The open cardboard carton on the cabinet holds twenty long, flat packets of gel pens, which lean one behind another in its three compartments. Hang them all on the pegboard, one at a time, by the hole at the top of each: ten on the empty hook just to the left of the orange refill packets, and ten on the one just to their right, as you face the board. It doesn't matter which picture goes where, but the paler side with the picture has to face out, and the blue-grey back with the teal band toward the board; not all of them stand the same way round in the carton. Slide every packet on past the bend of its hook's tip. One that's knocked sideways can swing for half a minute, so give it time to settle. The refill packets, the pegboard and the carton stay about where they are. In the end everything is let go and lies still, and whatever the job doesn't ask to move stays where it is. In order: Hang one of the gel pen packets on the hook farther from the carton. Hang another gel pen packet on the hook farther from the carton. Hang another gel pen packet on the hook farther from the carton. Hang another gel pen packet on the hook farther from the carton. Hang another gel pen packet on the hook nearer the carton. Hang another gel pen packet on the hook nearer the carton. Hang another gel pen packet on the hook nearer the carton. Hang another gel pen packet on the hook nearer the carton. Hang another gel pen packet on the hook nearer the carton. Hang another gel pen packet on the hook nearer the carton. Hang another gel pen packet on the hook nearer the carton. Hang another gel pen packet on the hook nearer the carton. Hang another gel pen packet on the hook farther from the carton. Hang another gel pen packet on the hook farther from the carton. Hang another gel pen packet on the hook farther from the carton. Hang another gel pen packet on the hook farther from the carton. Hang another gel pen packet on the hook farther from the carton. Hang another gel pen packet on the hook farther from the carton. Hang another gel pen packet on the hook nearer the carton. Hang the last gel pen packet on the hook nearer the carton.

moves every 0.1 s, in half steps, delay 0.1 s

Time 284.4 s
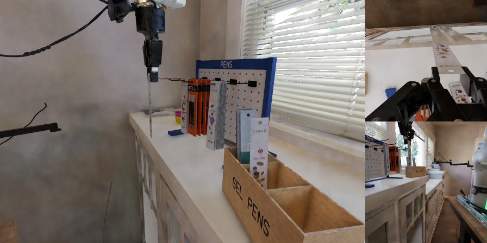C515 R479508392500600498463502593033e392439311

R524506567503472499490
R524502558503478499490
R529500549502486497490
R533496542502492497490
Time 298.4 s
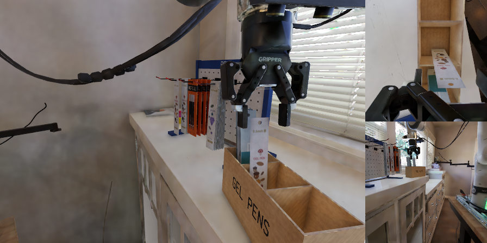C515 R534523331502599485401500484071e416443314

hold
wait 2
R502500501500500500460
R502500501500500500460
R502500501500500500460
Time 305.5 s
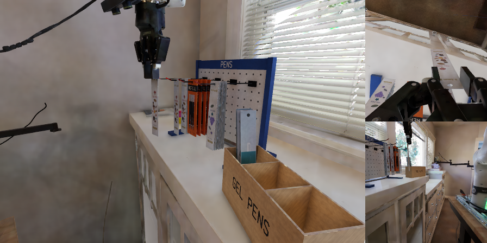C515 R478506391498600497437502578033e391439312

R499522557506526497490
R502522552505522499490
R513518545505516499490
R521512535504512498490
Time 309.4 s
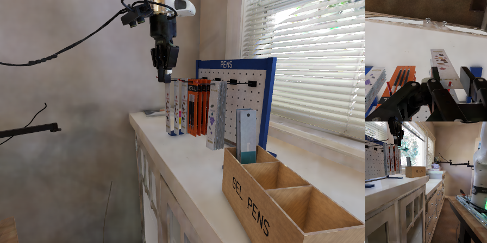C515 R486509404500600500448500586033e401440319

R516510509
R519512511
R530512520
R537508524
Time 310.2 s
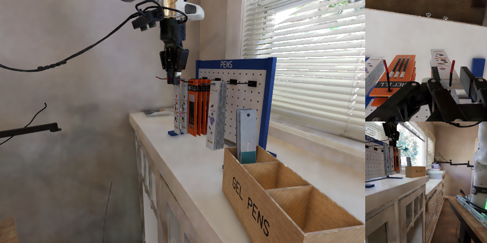C515 R493511408500600500448500585033e408442323

R518502513
R517502510
R516502509
R516502509
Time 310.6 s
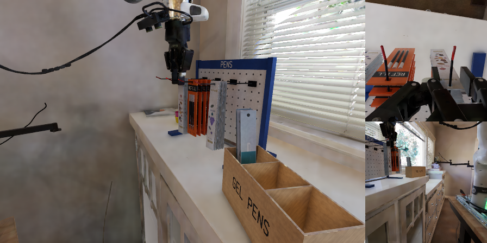C515 R497511410500600501448500586033e411443325

R514502508
R507502504
hold
R497500498
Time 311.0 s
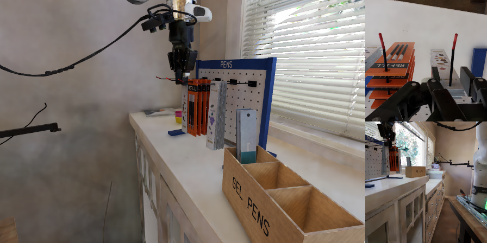C515 R499511411500600501448499586033e413444326

R495500497
R493500496
R495500497
R497500498
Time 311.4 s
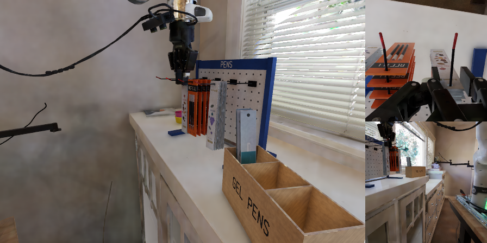C515 R499511411500600500448500586033e414444326

hold
hold
hold
hold
R499502502500500500517
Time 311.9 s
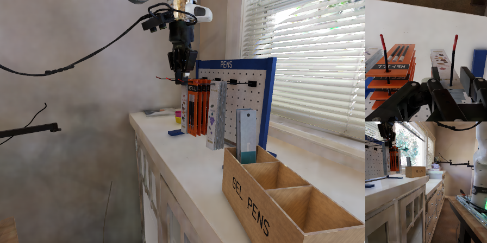C515 R499511411499600500448500586033e414444326

R499502502500500500517
R500500500500500500517
R500500500501500498509
hold
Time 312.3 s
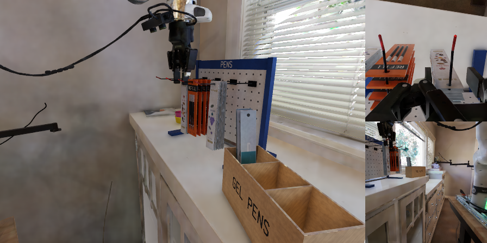C515 R498511411499600500448500586050e414444326

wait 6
R500480500
R500460500
R498434499
R498414496
R504432477497518501521
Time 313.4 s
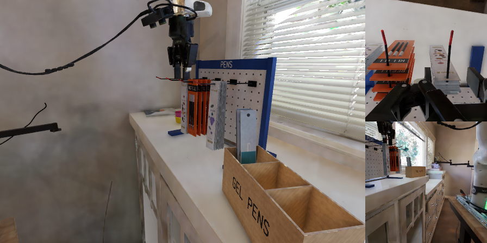C515 R499505412501600501448500586050e413444326

R514456460496534500521
R522482446494546499519
R524496438494552499510
R523500437494554499500
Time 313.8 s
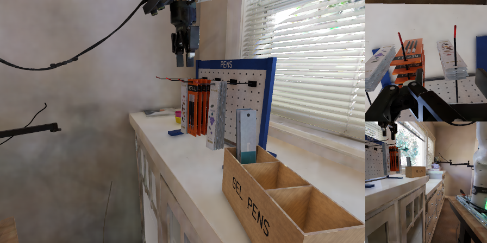C515 R503499406504600500466501594071e413444325

R520502433496554500500
R517502431496554500500
R514502427497556498500
R514502427495556497500
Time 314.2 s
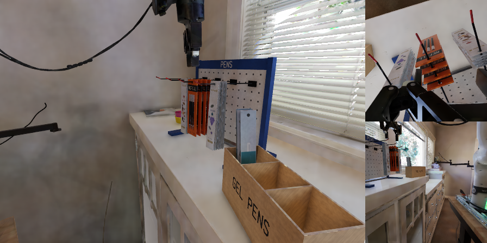C515 R508499398505600497494503600071e413443324

R514502427495556497500
R515504430495556497500
R517504431497556498500
R517504431497556498500
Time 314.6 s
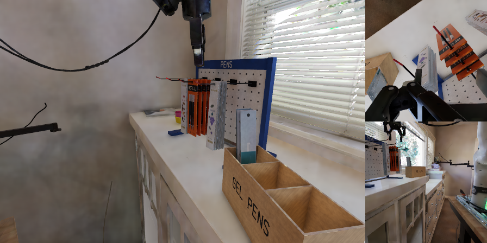C515 R512499389507600494523504597071e412443322

R517504431497556498500
R515506430497556498500
R514506432497556498500
R515510430497556498500
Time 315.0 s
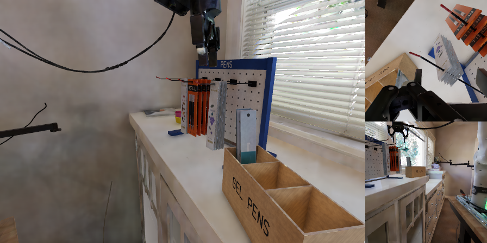C515 R517499380508599491550504586071e412443320

R515512430497556498500
R516518428497556498500
R516522428497554498500
R519528428497554498500
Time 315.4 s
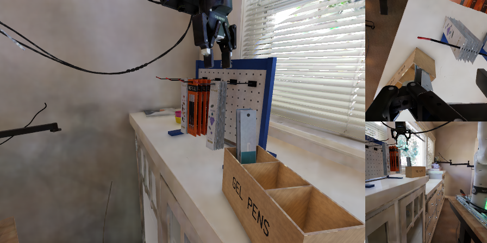C515 R522500370507599487573503568071e413443319

R522534427497556498500
R527540426498556496500
R530546428498556496500
R535552428499554495500
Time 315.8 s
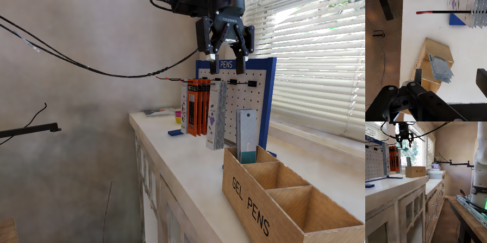C515 R526504358506598484589502545071e414443318

R536556431499554495500
R526544451499538497500
R518548464500528500500
R512550475500520500500
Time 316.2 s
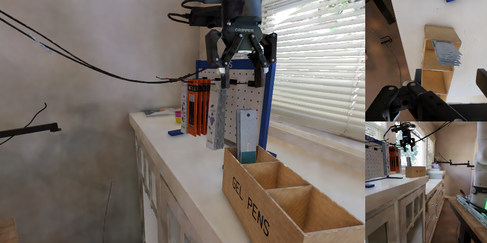C515 R530510349504598481597501523071e416443317

R510554478500516500500
R508548482500512500500
R506544485502506501500
R504538489
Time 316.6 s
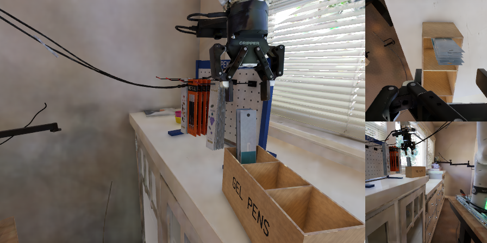C515 R532517347503598481599500517071e417444317

R502534492
R500532493
R499530495
R499530495
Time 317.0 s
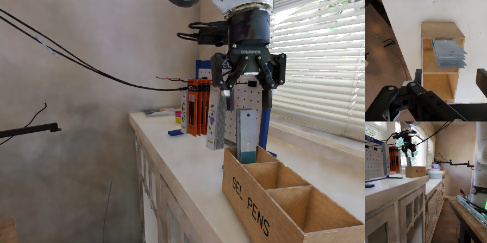C515 R532520346503598481599500516071e417444317

R500530493
R501526494
R500520496
R500514496
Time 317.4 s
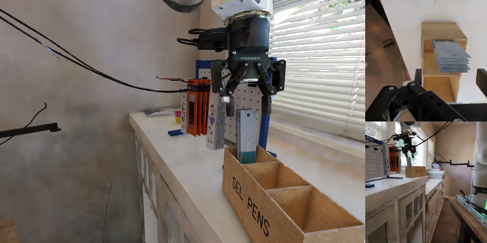C515 R532522345503598481599500516071e417444317

R501512498
R501510498
R501510498
R500506500
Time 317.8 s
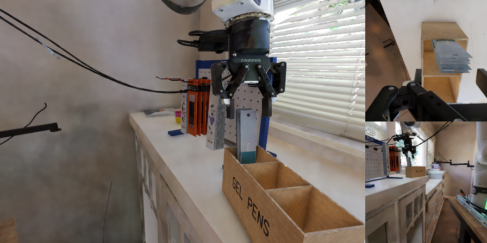C515 R532523344503598481599500516071e417444317

R498504503
R499502506
R499500506
R498500503
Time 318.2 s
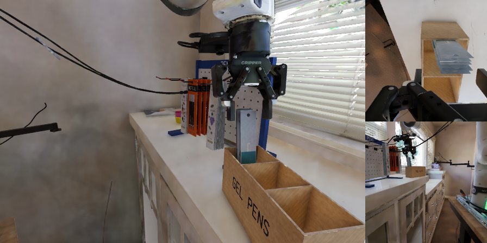C515 R532524345503598481599500516071e418444317

hold
hold
hold
R499500502500500500460
R499500502500500500460
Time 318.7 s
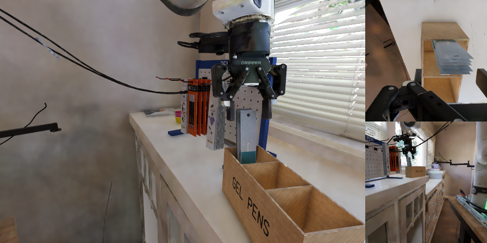C515 R532524345503598481599500516069e418444317

R499500502500500500460
R499500502500500500460
R499500502500500500469
R499500502500500500479
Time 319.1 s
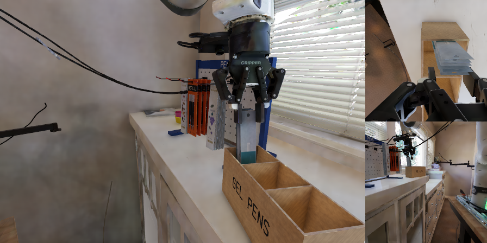C515 R532524345503598481599500516033e418444317

R499500502500500500486
R499500502500500500486
R499500502500500500486
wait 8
R499486497
R499472497
R499424502
R498378508
R494390506
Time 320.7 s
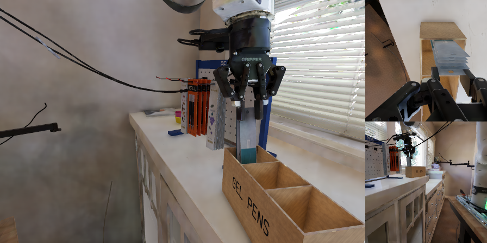C515 R532519345504598481599499516033e417444317

R493420505
R494462499
R496486495
R496494495
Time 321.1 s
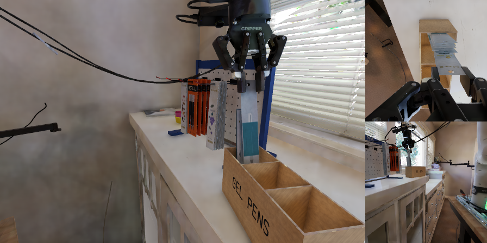C515 R532509347505598482599498516033e416443317

R496494495
R499494497
R504494498
R505498499
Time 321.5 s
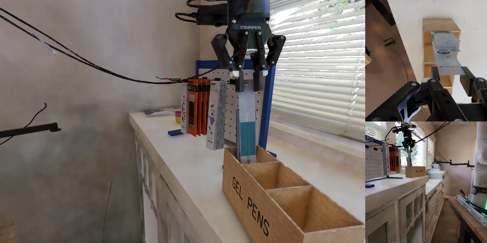C515 R531509346503598481599500516033e417443317

R505500499
R504502498
hold
hold
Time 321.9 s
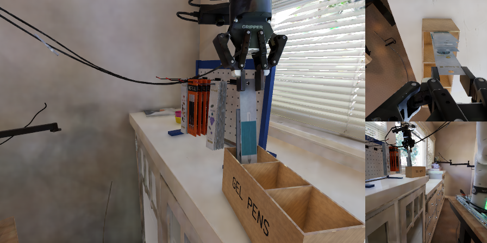C515 R532509346503598481599500516033e417444317

hold
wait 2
R497452505
R496406511
R471398511502490501490
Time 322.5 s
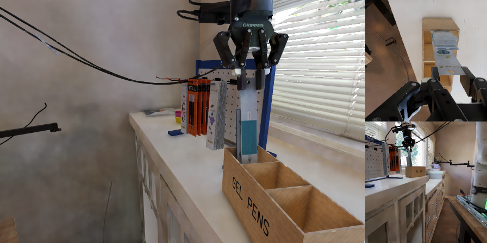C515 R531505346502598481599501516033e417444317

R447412508501478503490
R440444504500476504490
R421468500497470505490
R408484500499462506490
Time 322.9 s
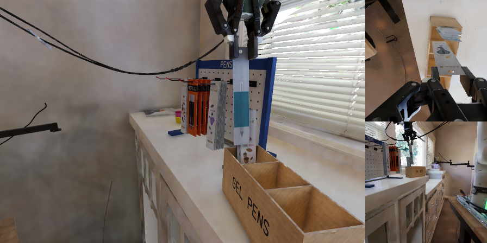C515 R525492347502598482596503527033e413442316

R418496498498468503490
R421506509500464504490
R423514520501458503490
R430524538502450504490
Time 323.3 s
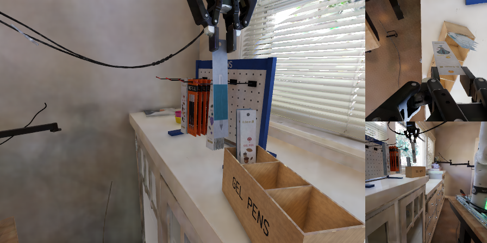C515 R516491348502598482589506544033e406440314

R437528549503448502490
R445530556504446500490
R449530556504446500490
R449530556504446500490
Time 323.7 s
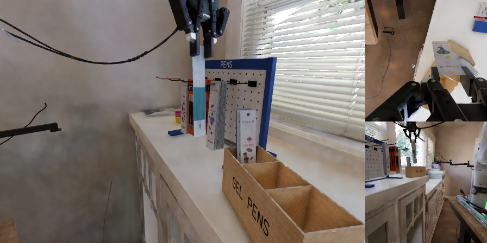C515 R508494356502599485574509567033e401440312

R452530555505446499490
R452530555505444499490
R452530555505444499490
R450530554505446499490
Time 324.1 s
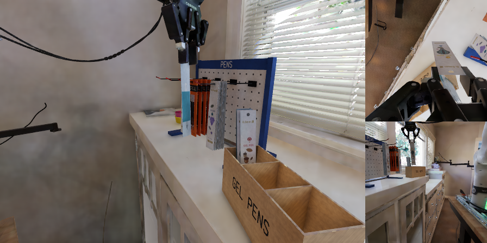C515 R501497365503599488552509585033e398439312

R449528556505446499490
R450528554505446499490
R452528555505446499490
R452528555505446499490
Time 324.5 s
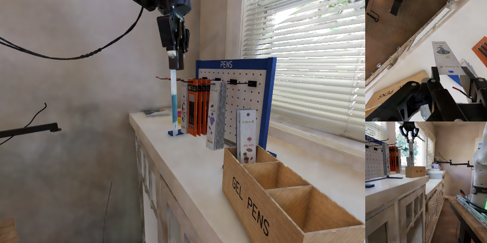C515 R495500374503600492527507596033e395439311

R452530555504446500490
R452530555504446500490
R453528556505446499490
R456528556505446499490
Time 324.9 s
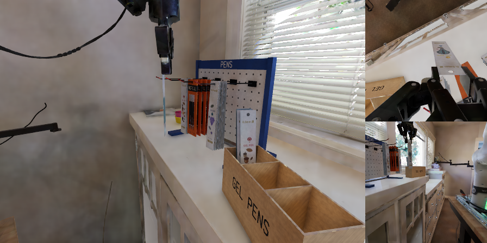C515 R488503383501600495499505600033e394439311

R456528556505446499490
R460528558505446499490
R465530561504446500490
R482528563504450500490
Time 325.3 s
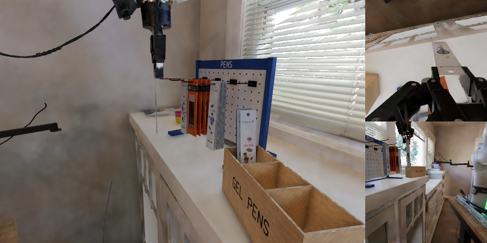C515 R482505392500600497472503596033e395439312

R497528561504456500490
R509524556504464500490
R522516545503476499490
R529508538502484497490
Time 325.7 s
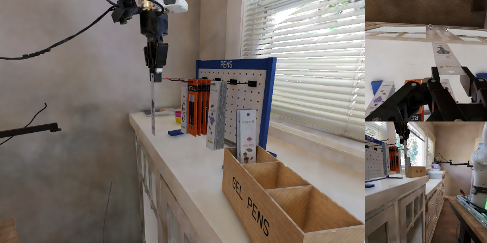C515 R481509399498600499453500588033e397439314

R530504531502492497490
R531504527502494497490
R528502523
R527504521
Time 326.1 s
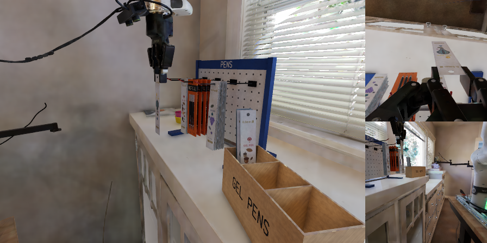C515 R484509402498600499450500586033e400440317

R527504518
R524504514500498496490
R519502511
R517502507
